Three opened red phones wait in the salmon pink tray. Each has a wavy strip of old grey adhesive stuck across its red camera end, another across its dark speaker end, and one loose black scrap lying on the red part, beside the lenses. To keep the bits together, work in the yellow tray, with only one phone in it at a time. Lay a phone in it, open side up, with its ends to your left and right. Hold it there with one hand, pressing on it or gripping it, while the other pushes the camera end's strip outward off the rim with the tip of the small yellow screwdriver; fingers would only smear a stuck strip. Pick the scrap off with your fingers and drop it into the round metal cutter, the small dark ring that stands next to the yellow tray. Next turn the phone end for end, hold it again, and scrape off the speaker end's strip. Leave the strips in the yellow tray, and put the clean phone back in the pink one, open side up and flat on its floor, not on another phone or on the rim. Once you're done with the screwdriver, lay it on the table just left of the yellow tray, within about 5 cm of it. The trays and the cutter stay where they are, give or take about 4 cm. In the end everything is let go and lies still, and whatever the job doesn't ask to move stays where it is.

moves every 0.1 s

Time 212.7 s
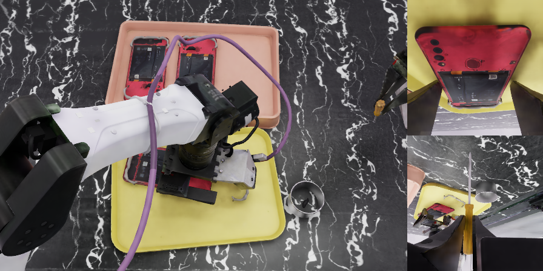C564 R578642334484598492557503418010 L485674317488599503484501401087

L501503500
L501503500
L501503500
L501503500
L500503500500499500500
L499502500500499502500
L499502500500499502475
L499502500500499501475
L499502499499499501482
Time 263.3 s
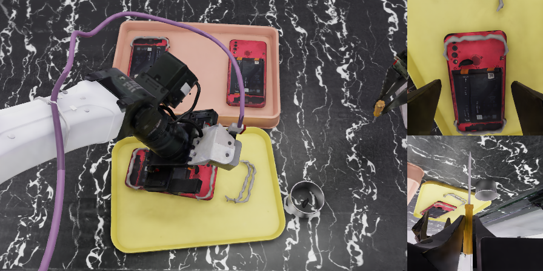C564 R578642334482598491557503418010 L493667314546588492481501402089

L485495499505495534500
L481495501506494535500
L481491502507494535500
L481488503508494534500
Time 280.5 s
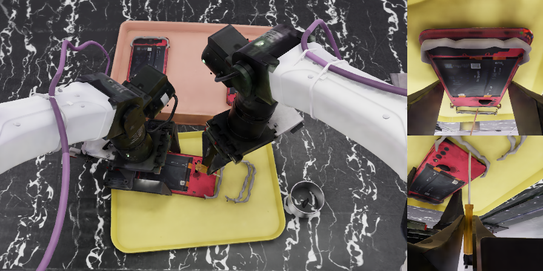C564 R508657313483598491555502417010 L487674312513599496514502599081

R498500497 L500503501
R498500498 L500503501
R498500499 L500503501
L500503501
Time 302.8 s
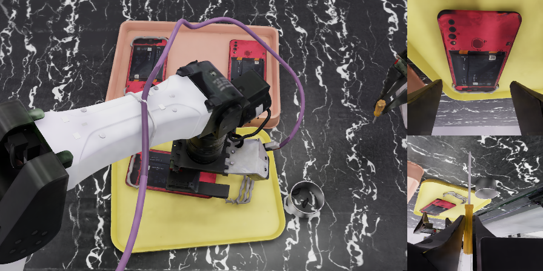C564 R578642334480597489557503418010 L489665315492600505490504401086

L491503497497503503500
L492503496497502503500
L492504496496502503500
L492504496496502503500
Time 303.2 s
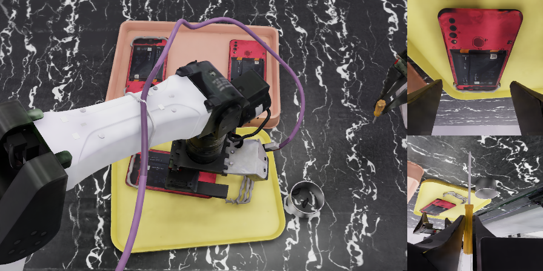C564 R578642334480597489557503418010 L489665316492599505489505401086

L492504496496502503500
L493504495497501502500
L495503495497501502500
L497502496
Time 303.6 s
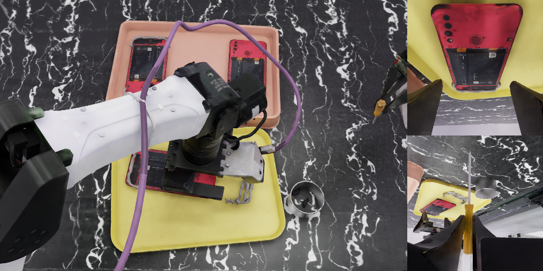C564 R578642334480597489557503418010 L487666315490599504487503401086

L500499498
hold
hold
hold
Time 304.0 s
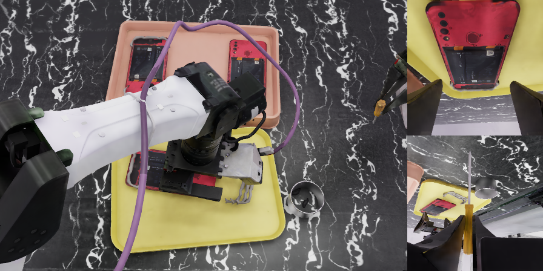C564 R578642334480597489557503418010 L487666315489599503487502401086

L502500501
L503500501
L503500501
L503500501
L502500501
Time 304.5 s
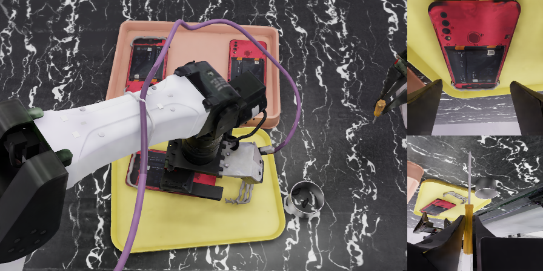C564 R578642334480597489557503418010 L487665315489599504487502401086

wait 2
L500502499
L500502499
L500509499
L500515499
L500518499
L499522498
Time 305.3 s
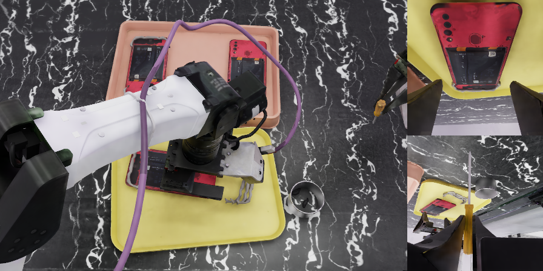C564 R578642334480597489557503418010 L487666315490599504487503401086

L499523497
L499523498
L499522498
L499520498
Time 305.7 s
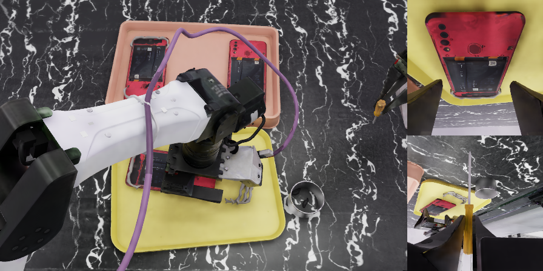C564 R578642334480597489557503418010 L487669315489599504487502401086

L499519498
L499519498
L499517498
L499515497
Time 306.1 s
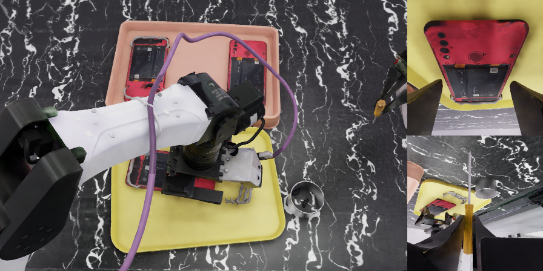C564 R578642334480597489557503418010 L487671315490599504487503401086

L498513497
L498512497
L498511497
L498511497
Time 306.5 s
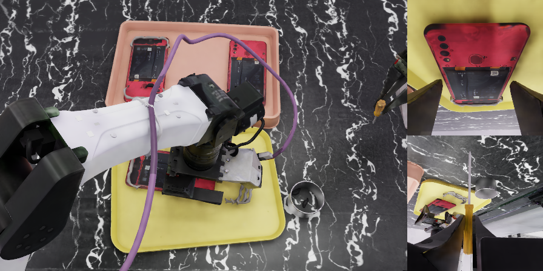C564 R578642334480597489557503418010 L487672315490599504487503401086

L498510497
L499507498
L500503499
L500503499
L500503499
L500502499
L500502499
L500502499
L500502499
L500502499
L499502499
L500502499
L500502500
L500502501500499501500
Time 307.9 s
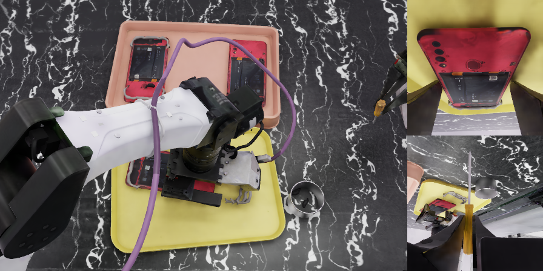C564 R578642334480597489557503418010 L487674315489599503487502401086

L500503501500499501476
L500502501500499501476
L500502499499499501482
L500502499499499501482
L500502499499499501482
L500491499
L500479499499500500490
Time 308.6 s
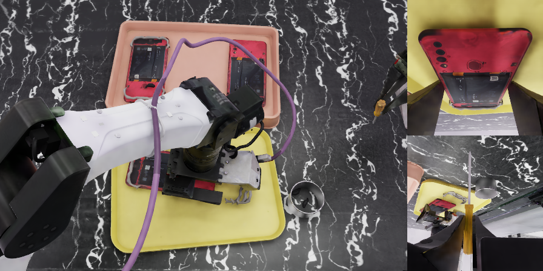C564 R578642334480597489557503418010 L487674315489599504487502401081

L495468498499496500490
L490458498500492499490
L483455498501487499490
L477453500502482499490
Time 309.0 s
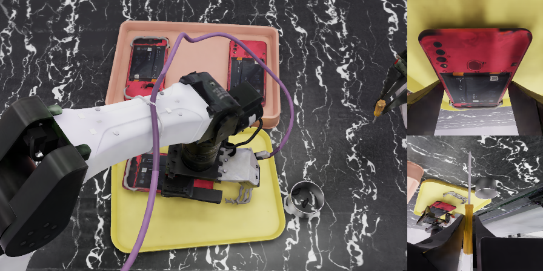C564 R578642334480597489557503418010 L485672314487599499493499400081

L481456501504462498490
L487460501505444499490
L494467500505428499490
L498471500504421499490
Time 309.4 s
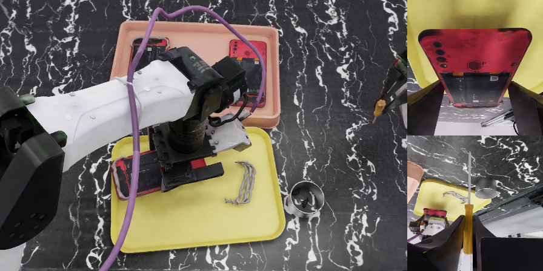C564 R578642334480597489557503418010 L481666314489599497540501409081

L499478497502417500490
L499482496501415501490
R486502495 L501483496500414501490
R473503490 L502483496501414501490
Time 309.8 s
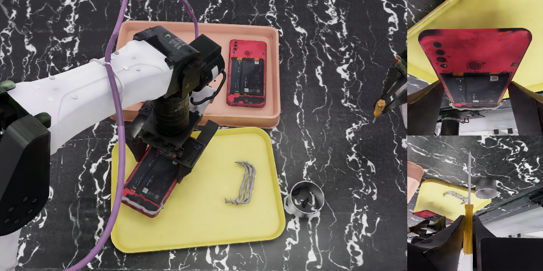C564 R577643334480597489556502417010 L480666312493599490593503464081

R461505484 L502483496501422500490
R453502482 L503479499503431499490
R451498484504502499490 L507474504506438498490
R463497490504503500490 L508473506507453497490
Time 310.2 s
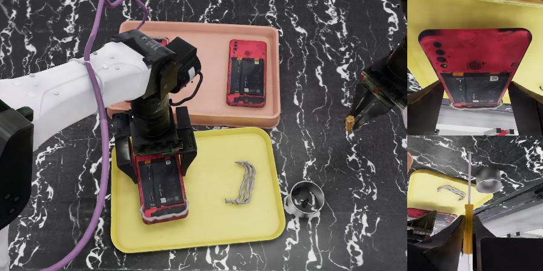C564 R564645328482597486559500419010 L481667308496599484596508527081

R464499490503504501490 L507475506507455497490
R463501489503504501490 L505477506506454497490
R457503485502504501490 L503478506506450498490
R462500487502503501490 L503477507506458497490
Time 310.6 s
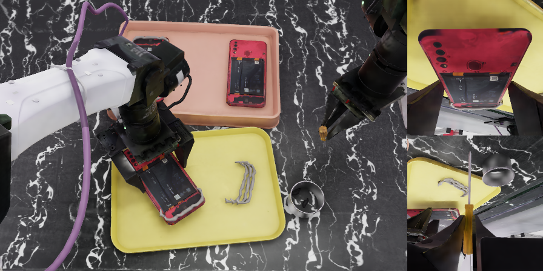C564 R554647324483598487559500419010 L482666308500599485577509563081

R461499489503504502490 L504477509506457497490
R462500489502504502490 L504478509506455497490
R456503485501504502490 L503479508506450497490
R462501486501503502490 L502478509506458497490
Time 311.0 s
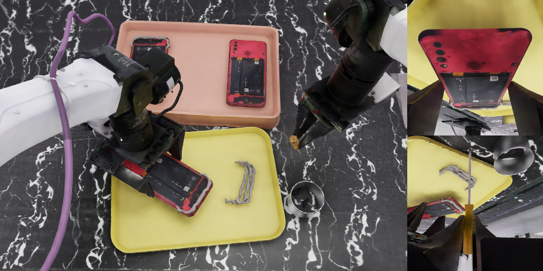C564 R542648320483598488559500419010 L484667308503599487546510588081

R462500487502504502490 L503480510506466497490
R462500487502504502490 L504483511506474497490
R457501485502504502490 L503488509506477497490
R463500486501503502490 L502487506506483497490
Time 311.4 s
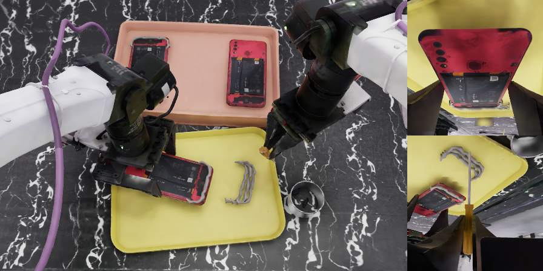C564 R533649317483598488559501419010 L484667309505599489524509597081

R463501487501504502490 L502491506506488497490
R462501488501504502490 L503496508507493496490
R456503485501504502490 L504502509507496496490
R462503486500503502490 L503500508506497497490
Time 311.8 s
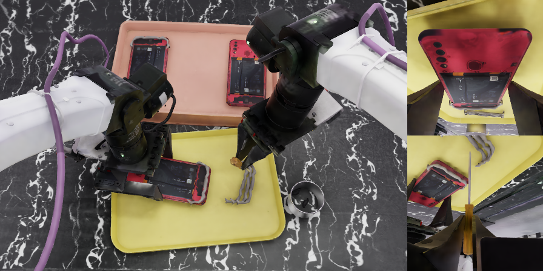C564 R519649312482598489559502419010 L484672309506599490514509599081

R465504492500503501490 L504499509506498497490
R470506498499504501490 L505499509506499497490
R470507500499503501490 L503501507505499498490
R471505501 L502502505504500499490
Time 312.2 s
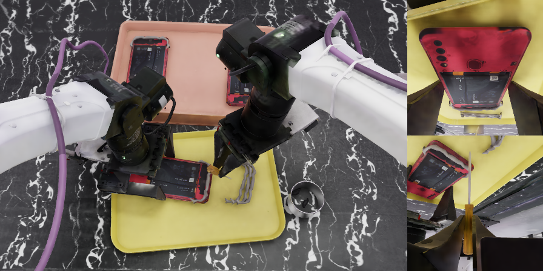C564 R513651310483598489558501418010 L485673310509599493513506599081

R475502502 L500501505503499500490
R479501504501502502490 L499502503
R481501504 L498503503
R483501503 L498503502
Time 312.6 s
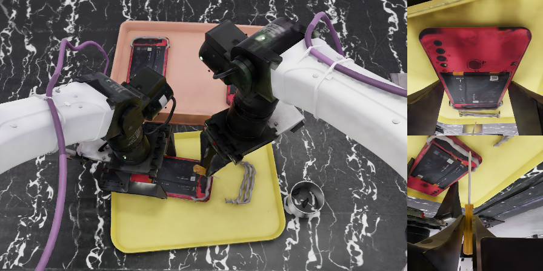C564 R507652310482598489557501418010 L485674310510599494513505599081

R484501502 L498504502
R484501502 L498505502
R484501502 L498506502
R487501502 L497506501
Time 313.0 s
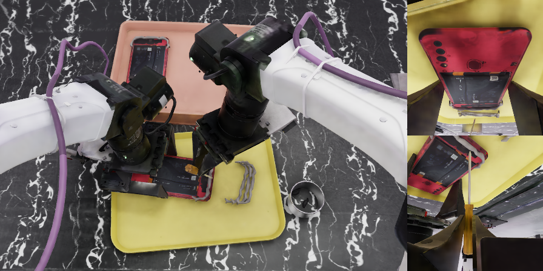C564 R504653311482598489557501418010 L485674311510599494513504599081

R490501501 L496506501
R493500501 L496506500
R494499501 L496505500
R494499500 L496505499
R494499500 L495505500
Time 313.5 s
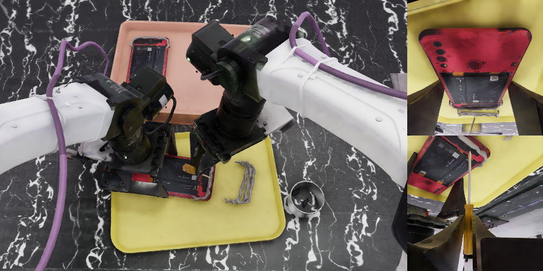C564 R503653311482598489556501417010 L486674311511599495513504599081

R494500500 L495505500
R495500500 L495505500
R497500500 L496505499
L496505499
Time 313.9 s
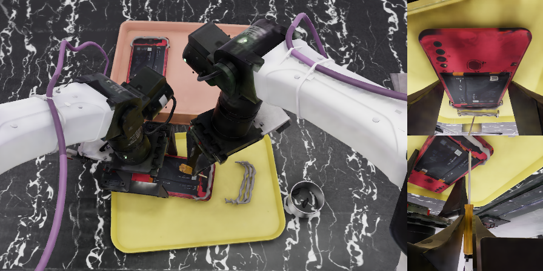C564 R502653311481598490556502417010 L486674311511599495513504599081

L496505500
L495505500
L495505500
L495505500
R499505502 L498504500500500501490
R497510504 L500503500500500500490
R496511504 L500503500
R497511503 L499503500
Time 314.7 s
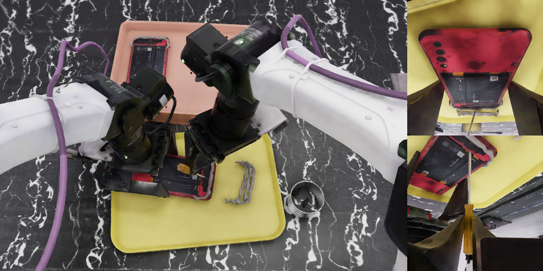C564 R501655312481598490556502417010 L486674311511599495513503599081

R499507501 L499503499
R501504500 L499503499
R505504498 L499503499
R509504497 L499503499
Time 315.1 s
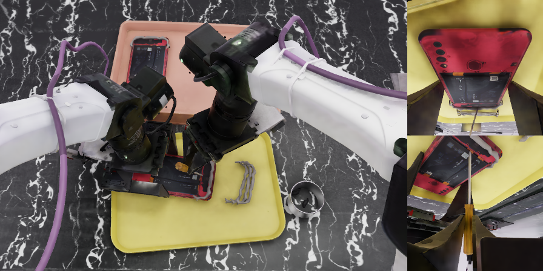C564 R500656313480598491556503417010 L486674311511599495513503599081

R512504496 L499503499
R515504495 L499503499
R513502496 L499503499
R513499496 L498503499
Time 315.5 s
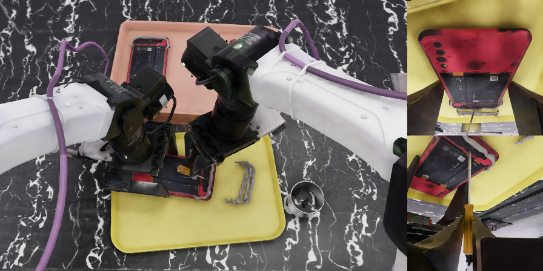C564 R501657312480598489556502417010 L486674311511599495513503599081

R515500496 L499503499
R516500495 L498503499
R517500495 L499503499
R516500496 L498503499
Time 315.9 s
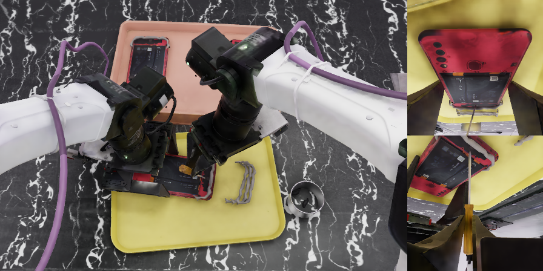C564 R502657312479597490555503417010 L486674311512599495513503599081

R514500496 L498503499
R513500496 L498503499
R513500496 L498503498
R513500496 L498503498
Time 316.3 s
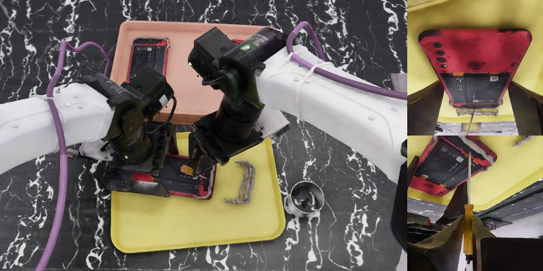C564 R502657312479597489556503417010 L486674311512599496513503599081

R512499496 L498503498
R508499497 L497503498
R505499499 L497503498
R503499499 L496503498
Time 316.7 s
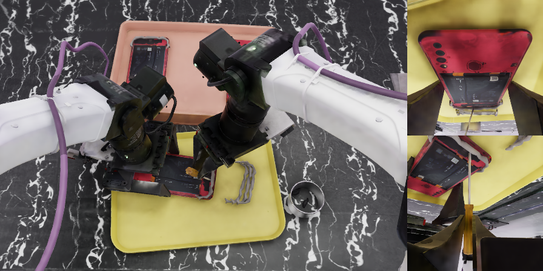C564 R504657311479597489557503418010 L487674311513599496513503599081

R503499499 L496503498
R503500499 L497503498
L497503498
L497503497
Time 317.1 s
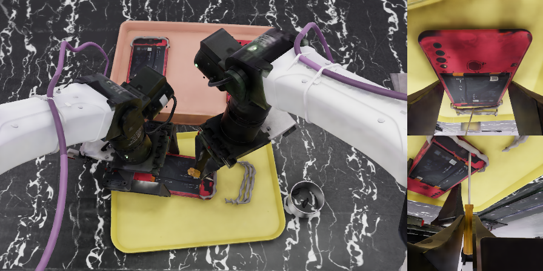C564 R505657311480598490557503418010 L487674311513599496513503599081

L496503498
L496503498
L496503498
R501500501 L498503498500500501490
R504500503 L499503499
R506500504 L500503500500500500490
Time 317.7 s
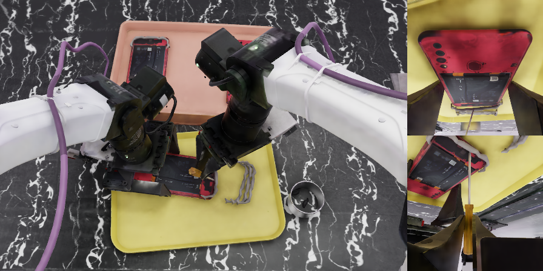C564 R506657311481598489556502417010 L487674312513599496513502599081

R506500503 L499503500
R504500502 L499503500
L499503500
R498498500 L499503500
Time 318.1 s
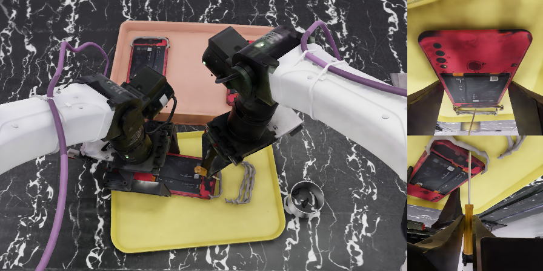C564 R508657312482598489556501417010 L487674312513599496513502599081

R497498501 L499503500
R497498501 L500503499
R497499501 L500503499
R497499501 L500503499
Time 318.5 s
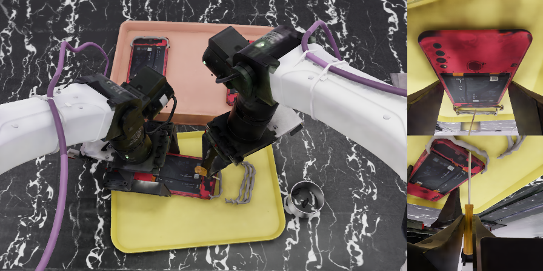C564 R508657312481598489556502417010 L487674312513599496513502599081

R498499502 L499503500
R498499502 L499503500
R499500502 L499503500
R499500501 L499503500
L499503500
L499503500
L500503499
R498498501 L500503500
R496496502 L500503500500499500490
R497496502 L499503501
R498497502 L499503501
R497498503 L500503500
R497499503 L500503500
R497499502 L500503500
R497499502 L499503500
R498499502 L500503500
R498499502 L500503500
R498499502 L500503500
R498499502 L499503500
R498500502 L499503500
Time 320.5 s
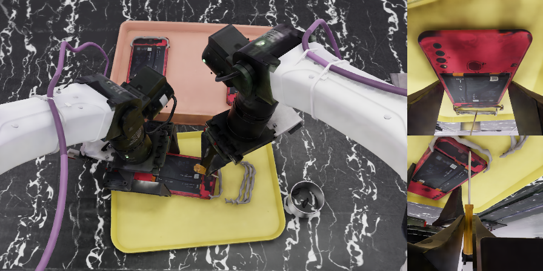C564 R507656312481598490556503418010 L487674312513599496513502599081

R499501501 L500503500
R499502500 L500503500
R500503500 L500503500
R500503500 L499503500
R500503500 L500503500
R500503499 L500503500
R500503498 L500503500
